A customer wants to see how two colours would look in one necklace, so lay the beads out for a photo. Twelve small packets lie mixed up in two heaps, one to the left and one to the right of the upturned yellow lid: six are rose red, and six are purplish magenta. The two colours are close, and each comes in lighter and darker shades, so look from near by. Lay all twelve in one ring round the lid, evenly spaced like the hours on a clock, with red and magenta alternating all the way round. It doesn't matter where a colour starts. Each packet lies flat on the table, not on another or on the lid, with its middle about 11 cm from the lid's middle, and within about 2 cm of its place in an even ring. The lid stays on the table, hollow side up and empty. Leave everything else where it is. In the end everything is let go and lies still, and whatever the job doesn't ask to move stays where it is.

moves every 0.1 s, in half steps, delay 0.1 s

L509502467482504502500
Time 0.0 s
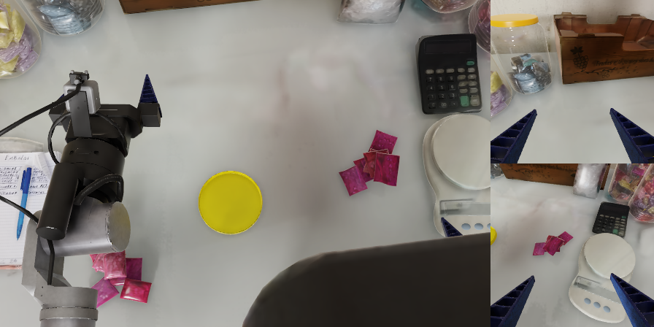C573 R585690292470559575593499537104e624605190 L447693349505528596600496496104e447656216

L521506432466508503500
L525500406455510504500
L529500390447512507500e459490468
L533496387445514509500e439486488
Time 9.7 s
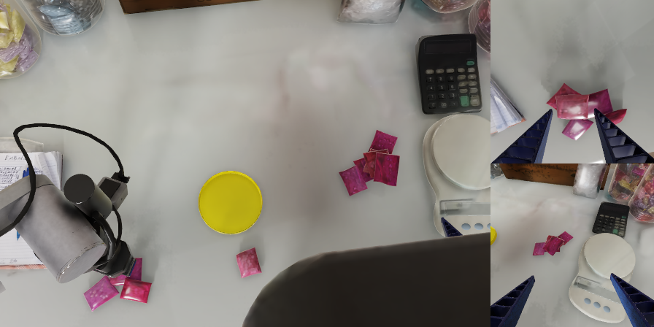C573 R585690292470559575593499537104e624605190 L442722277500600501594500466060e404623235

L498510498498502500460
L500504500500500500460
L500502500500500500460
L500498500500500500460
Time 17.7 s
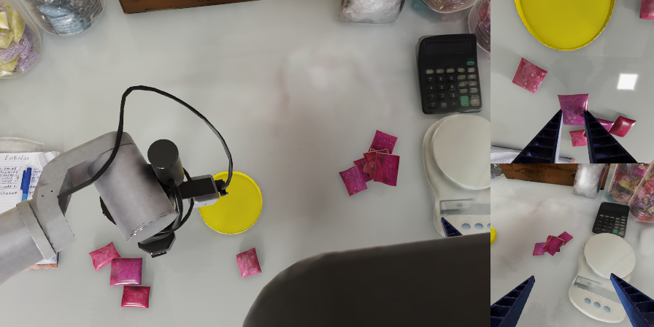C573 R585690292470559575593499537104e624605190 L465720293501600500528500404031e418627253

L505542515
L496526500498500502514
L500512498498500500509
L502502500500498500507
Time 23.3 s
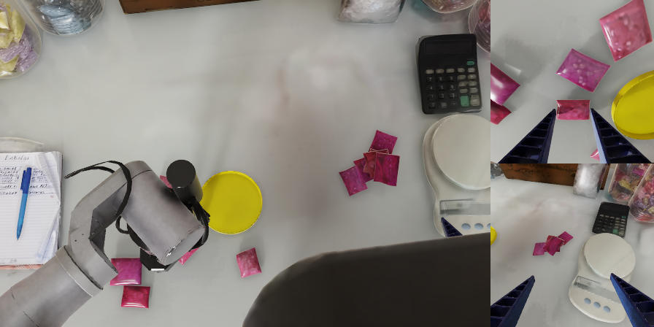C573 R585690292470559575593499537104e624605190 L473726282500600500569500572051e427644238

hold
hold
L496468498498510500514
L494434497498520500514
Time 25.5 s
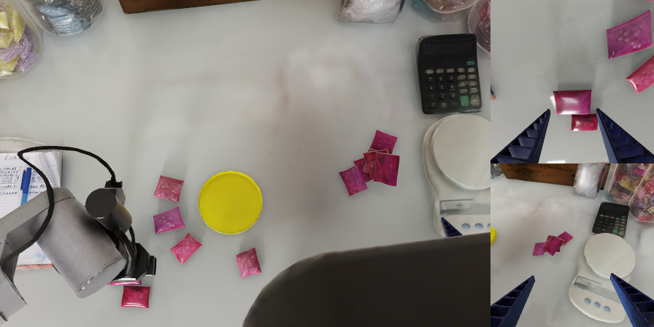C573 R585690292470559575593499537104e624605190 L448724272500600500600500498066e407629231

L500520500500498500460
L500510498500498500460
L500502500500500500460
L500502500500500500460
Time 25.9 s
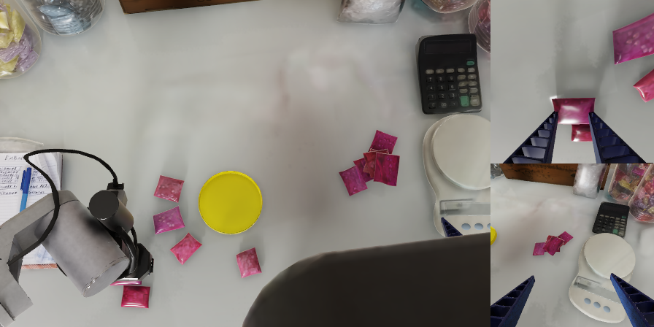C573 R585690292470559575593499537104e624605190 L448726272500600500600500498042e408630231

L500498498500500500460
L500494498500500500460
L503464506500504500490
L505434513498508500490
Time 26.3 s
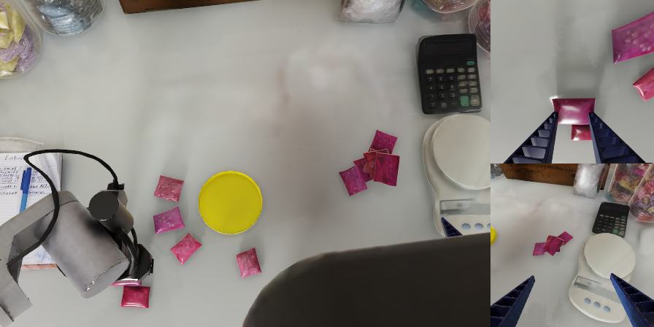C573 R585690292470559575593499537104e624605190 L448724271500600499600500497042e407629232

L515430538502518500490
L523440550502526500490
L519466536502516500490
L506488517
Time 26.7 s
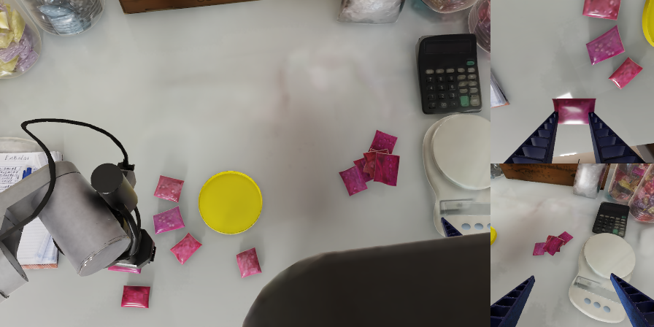C573 R585690292470559575593499537104e624605190 L452712279500600500599500484042e407626238

hold
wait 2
L518504538500514500490
L537508576500530500490
L552508611500542500490
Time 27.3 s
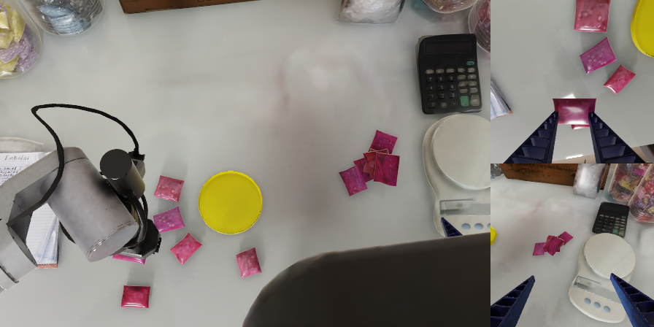C573 R585690292470559575593499537104e624605190 L456713286500600500596500473042e413627245

L555512624500546500490
L558512630502546500490
L556512630502546500490
L546528607500538502490
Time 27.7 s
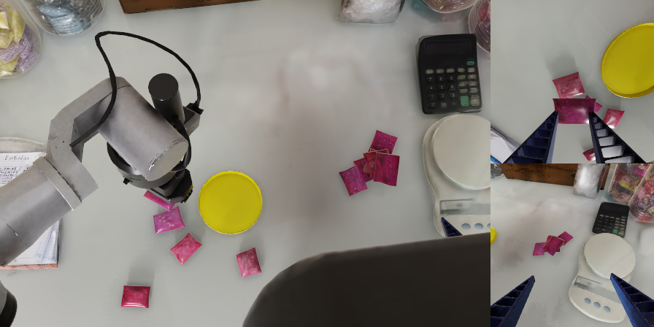C573 R585690292470559575593499537104e624605190 L469716311501600500580499440042e431628262

L534544586500528502490
L512548541500514502490
L497540514
L492526499500498502519
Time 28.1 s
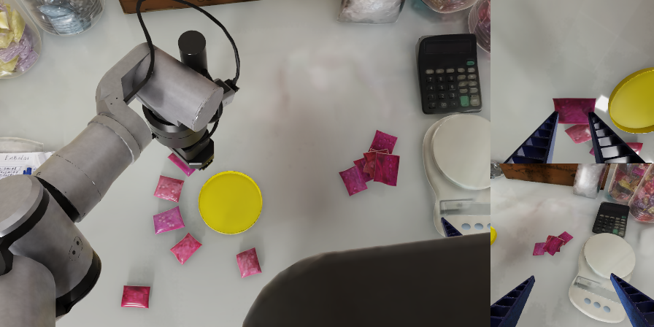C573 R585690292470559575593499537104e624605190 L473724322500600500572500430042e448627270

L498512498498500500519
L498504500500500500517
hold
hold
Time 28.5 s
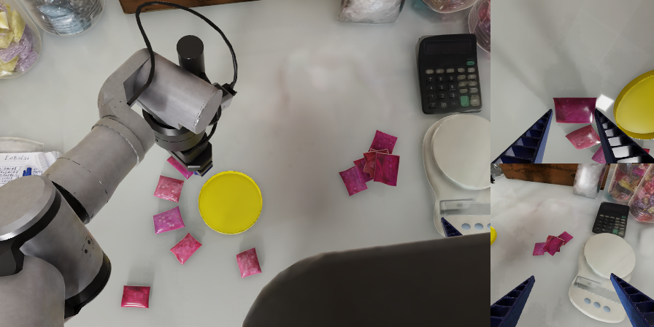C573 R585690292470559575593499537104e624605190 L473726322500600500572500431060e450627270

hold
hold
L498464496500494500500
L497426492500490500500
L485432448502478498500
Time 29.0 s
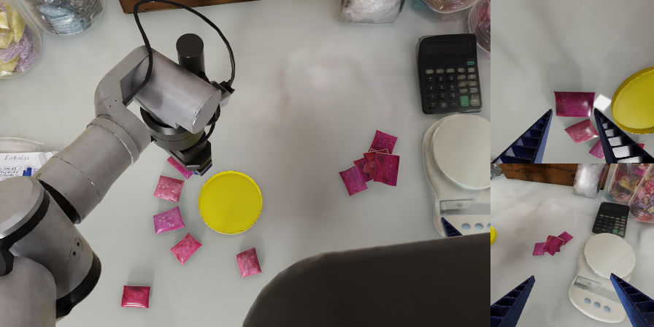C573 R585690292470559575593499537104e624605190 L471719321499600500575500434060e442627268

L475458401500468498500
L464482372498466500500
L472484375500466498500
L466488370500466498500
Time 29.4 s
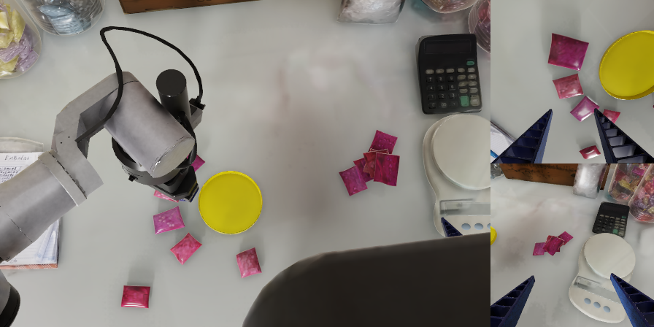C573 R585690292470559575593499537104e624605190 L464713299499600500590501457060e423627256

L466490370500464498500
L464490372498464498500
L464488372498464498500
L470490393500470500500e453490407
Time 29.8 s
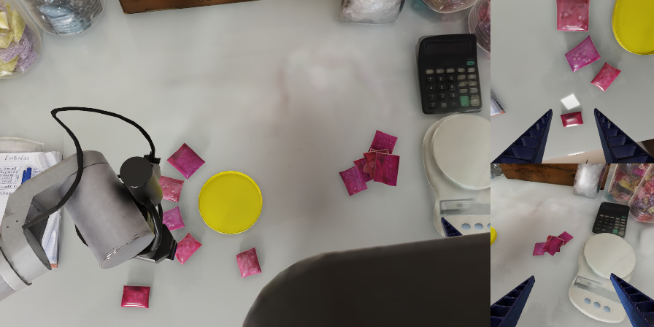C573 R585690292470559575593499537104e624605190 L456711273500600500599500484060e408627238

L479492408500476498500e466488418
L489494451500486498500
L496498484
L502498504
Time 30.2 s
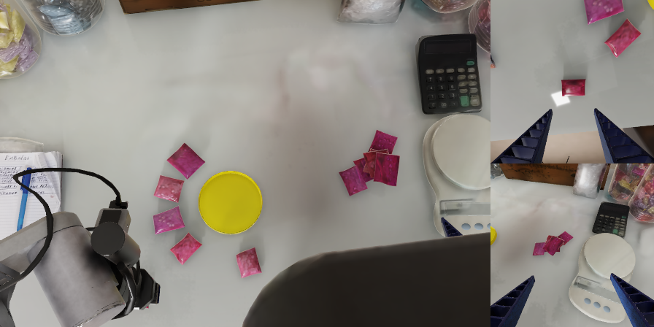C573 R585690292470559575593499537104e624605190 L453710262500600500600500495060e403625226

hold
hold
L500528498516500500500
L501556494534500499500
L504566478524500498500
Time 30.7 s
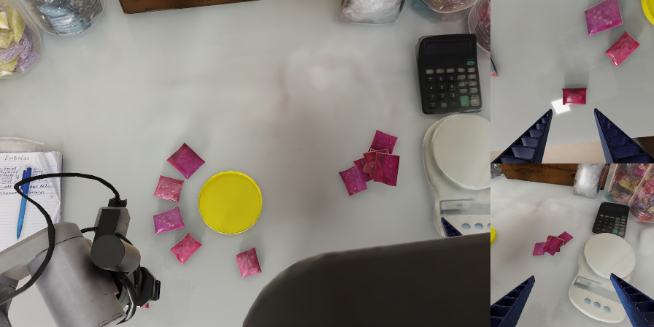C573 R585690292470559575593499537104e624605190 L452715264500599514600501495060e403626222

L506562482514500497500
L502548498508500499500
L500536496
L500520504500500500460
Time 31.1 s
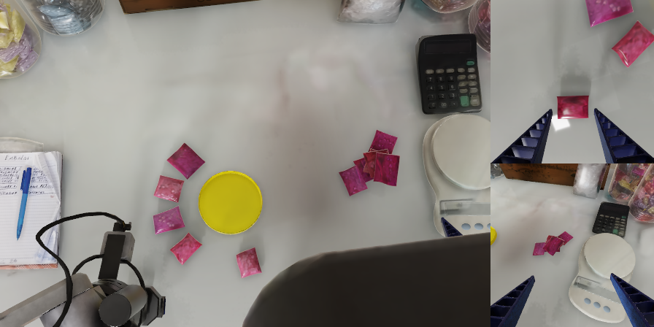C573 R585690292470559575593499537104e624605190 L453725262501598521600500495060e404629215

L500510502500500500460
L500502500500500500460
L502500500500500500462
L502498500500500500462
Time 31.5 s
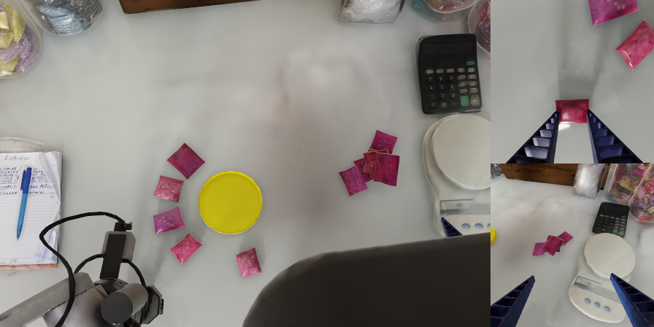C573 R585690292470559575593499537104e624605190 L453726262501598521600500495038e404629215

L502494498500500500462
L503464506500504500490
L505434513500510500490
L517430538502520500490
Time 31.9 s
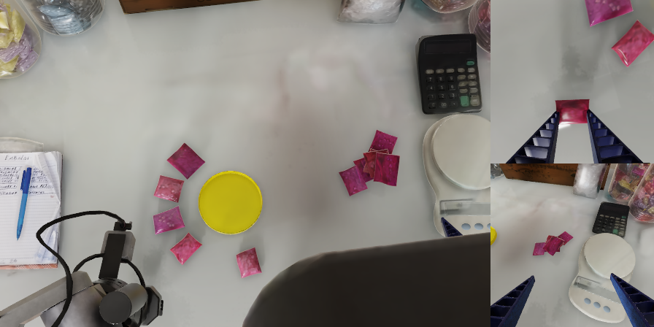C573 R585690292470559575593499537104e624605190 L453719263502598520600500492038e403628217

L524442548502526500490
L515466538502516500490e502500524
L503488514e504504502
hold
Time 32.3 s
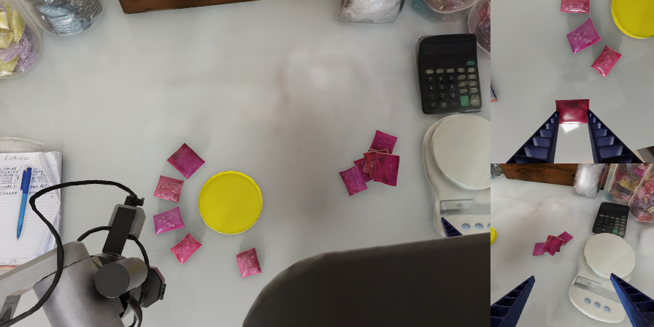C573 R585690292470559575593499537104e624605190 L456712269504598521598500481038e403626223

hold
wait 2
L520504540500520500490
L541508580502540500490
L555506622506556501490
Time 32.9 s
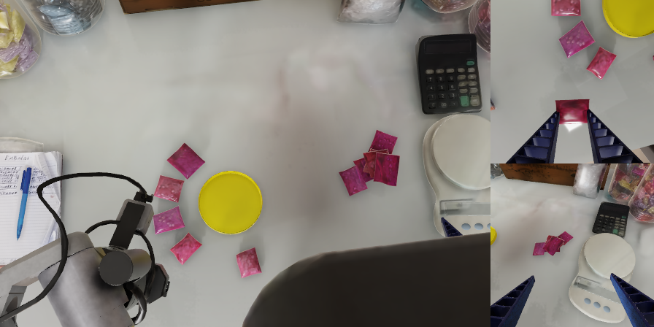C573 R585690292470559575593499537104e624605190 L460713276507598520594500467038e406628229

L560508632504564500490
L559506644504564500490
L557508642504564502490
L557508642504564502490
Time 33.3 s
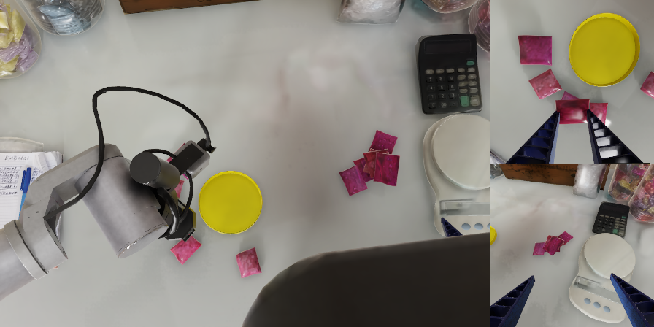C573 R585690292470559575593499537104e624605190 L474715303516597515567501425038e419629251

L557510642504562500490
L544526625504552500490
L534542604502544502490
L513548555500522502490
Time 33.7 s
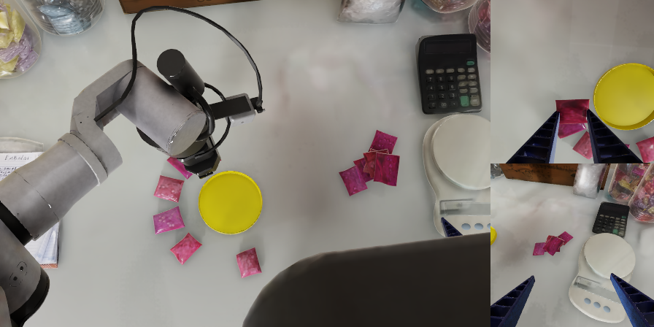C573 R585690292470559575593499537104e624605190 L486720327523597509529502404038e438627267

L496542522
L490528503500498502514
L498512500500498500513
L500502502500500500512
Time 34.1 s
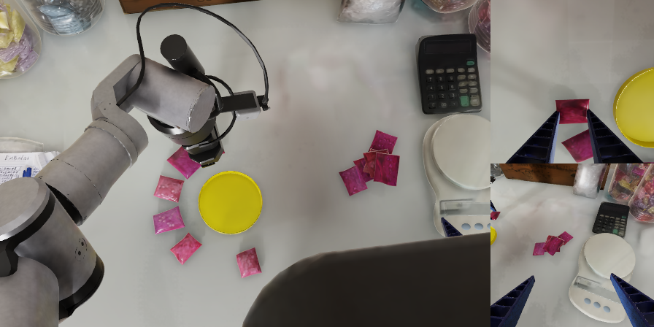C573 R585690292470559575593499537104e624605190 L486726329522597508528502404049e449628270

hold
hold
hold
hold
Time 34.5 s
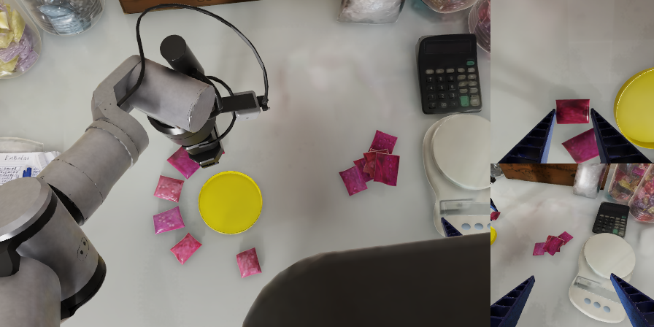C573 R585690292470559575593499537104e624607191 L486726329522597508527502404051e447627270

R480512518480512494460 L494458497500488502500
R458526536461526486460 L487418493500476504500
R432518556453532489470e468658609 L445424469497458508500
R426522559447536489489e452672672 L409446441495442510500
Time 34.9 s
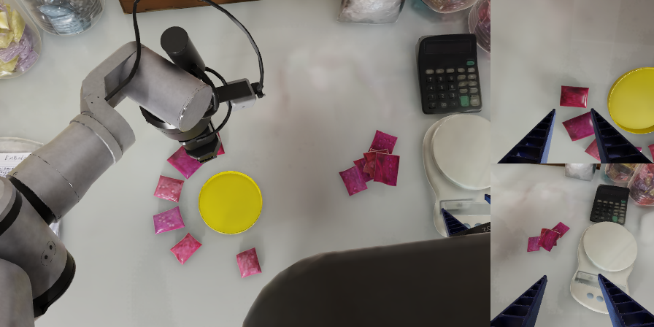C573 R581695296484574565597499525063e620620200 L481714327517598511547502412051e436624267

R420524563441538490500e428662726 L383464425491434509500
R411524566434540492500e403634758 L389466423491434507500
R411524568432540496500e384588764 L385470425489434507500
R411520570434538500500e378536744 L385470423489434505500
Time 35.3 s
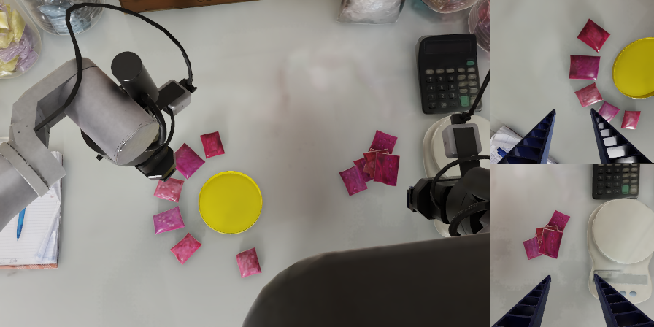C573 R569702305500595533600501499060e608640232 L456707312505599509584501445051e417620257

R426518563443532503500e395492691 L383470425488432503500
R445522551451530505500 L383470425488430503500e437476426
R475516526472518501500 L398474436490440503500e450478435
R493504509492506499500 L415478444490450501500
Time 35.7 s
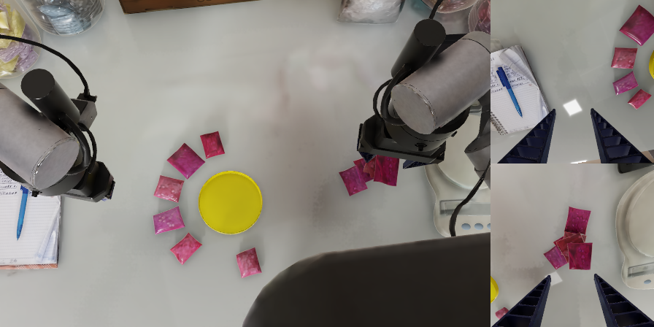C573 R557705315500600501598500480060e592641263 L432701297500600502600500491051e404616245

R502502498e517486510 L455488470496474500500
Re517486510 L485498491500494500500
R502498504
hold
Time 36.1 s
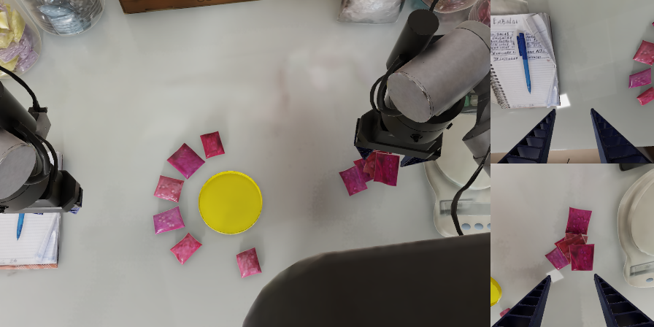C573 R557706315501600500598499479060e592639266 L427699294500600500600500502051e400613239

hold
hold
hold
hold
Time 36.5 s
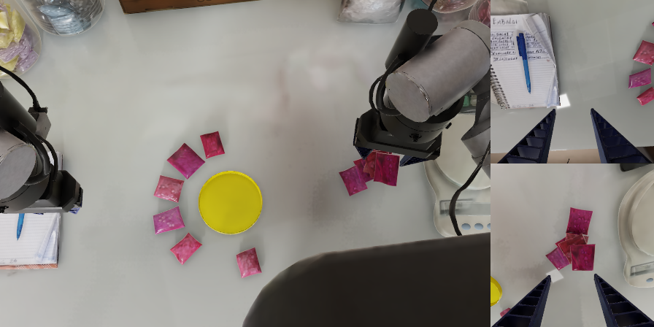C573 R557706315501600500598499480060e592640266 L427699294500600500600500502051e400613239

hold
hold
R518530496500500502495
R535562493500500502495
R531566487
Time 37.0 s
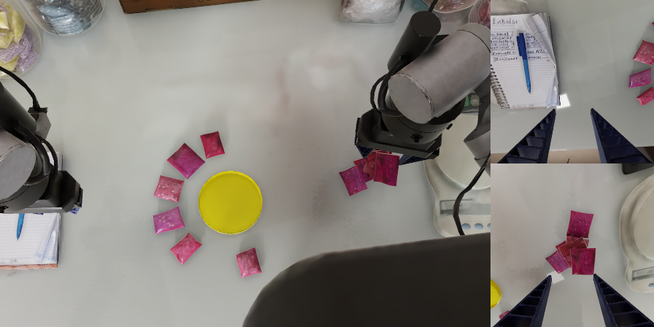C573 R560711315499600501598501480056e593640265 L427699294500600500600500502051e400613239

R513550491e508496499
R500526496498500500460e507492507
R504512498498500498460
R498502502500500500460
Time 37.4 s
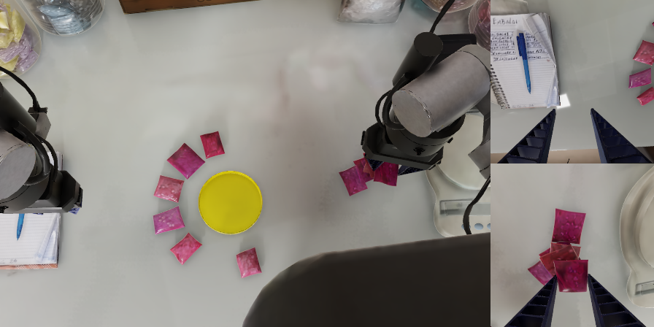C573 R562718314500600500598500479032e594640264 L427699294500600500600500502051e400613239

R498500500500500500468
R498496500500500500468
R498494500500500500468e513488507
R494466495500496500490e521480512
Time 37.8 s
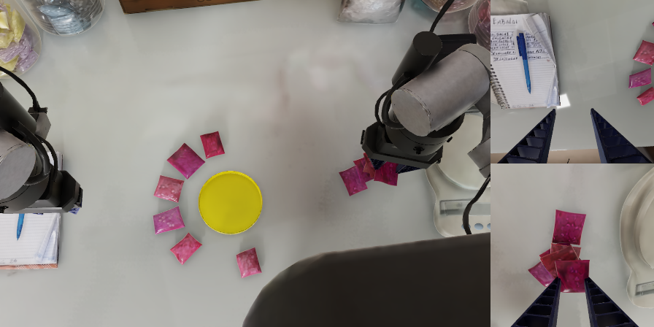C573 R561717314500600499598500478032e595639264 L427699294500600500600500502051e400613239

R492442495502490498490
R469446485502480500490
R454460474500472500490
R468480481500482500490e505486513
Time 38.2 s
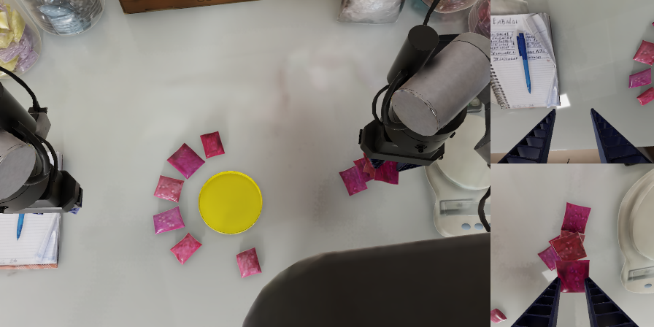C573 R557708311501600499600499490032e598636266 L427699294500600500600500502051e400613239

R484492495502494502490e509486509
R504500500
hold
hold
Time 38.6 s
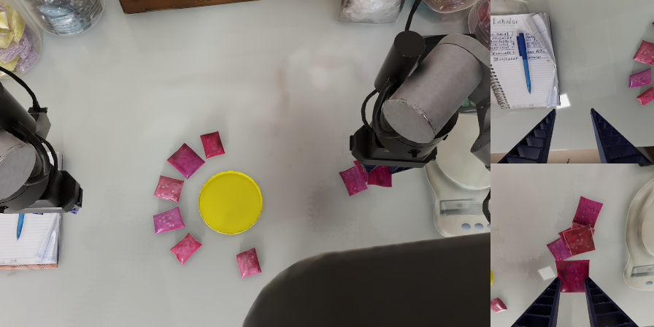C573 R555707310500600500600500493032e598635267 L427699294500600500600500502051e400613239

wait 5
R470504479500482500490
R440508460500466500490
R407510441498452500490
R396510434500446500490e453500528
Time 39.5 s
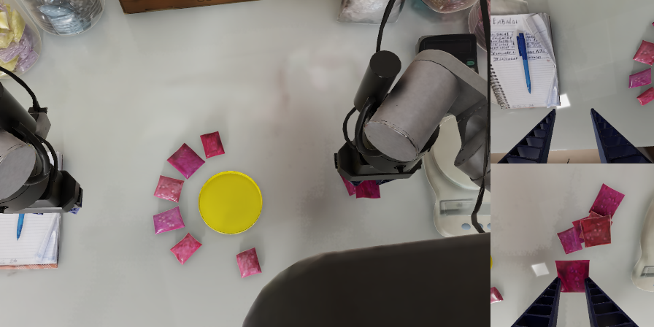C573 R545709303501600500599500513032e594636268 L427699294500600500600500502051e400613239

R388512429500442500490e447496531
R390512431502440500490
R388514431502440500490
R392518431500442500490
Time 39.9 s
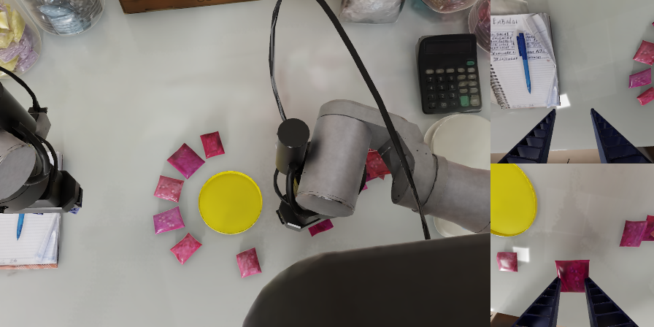C573 R523711288500600500585500552032e582638272 L427699294500600500600500502051e400613239

R432550457500454500490e439500512
R471580485500468500490e465500505
R502570498500484496490
R500544500
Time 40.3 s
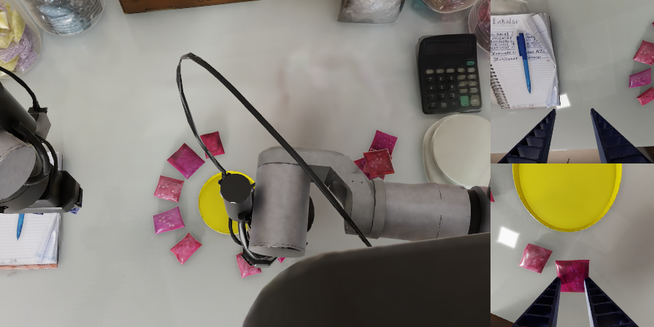C573 R513723282500600500570500571032e572639273 L427699294500600500600500502051e400613239

R500522500500498500514
R500510500500500500513
R498502500500500500511
hold
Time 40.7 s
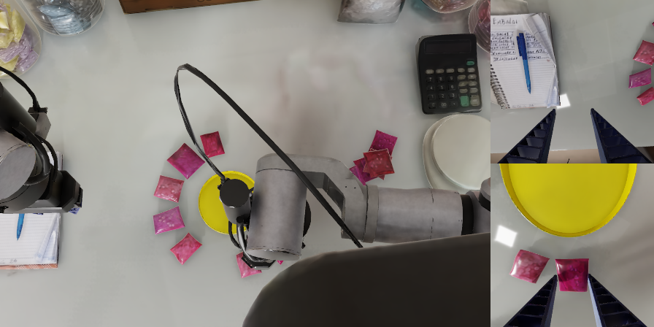C573 R514726282500600500570500571044e571640272 L427699294500600500600500502051e400613239

hold
hold
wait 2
R500464502500504500516
R502426502500508500516
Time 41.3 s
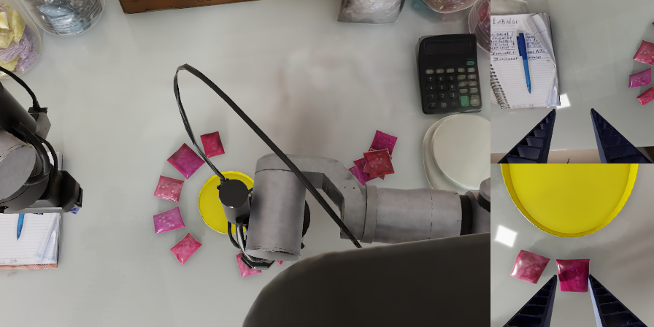C573 R514724281501600499571500571051e573639273 L427699294500600500600500502051e400613239

R529418533502520500509
R561432556502528500500
R589458575502534500500
R595474577502534502500e583458514
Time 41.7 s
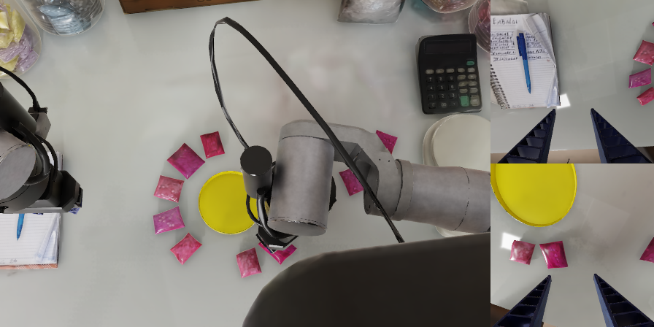C573 R524711291501600500582500557059e582634276 L427699294500600500600500502051e400613239

R603484580502534500500e579456510
R602482586502534500500
R601484582502534500500
R605486580500536500500
